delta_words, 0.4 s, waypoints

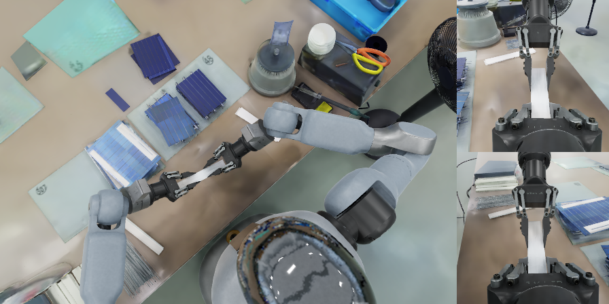R -65 1086 237, -72 58 -38, -47 0 88, 28. L -103 1093 218, 73 57 38, 46 0 -89, 29. Camera 1176, 0 96 27, 100 0 0

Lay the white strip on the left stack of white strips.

R right 0 tipaway 0 close 2 L right 0 tipaway 0 close 9
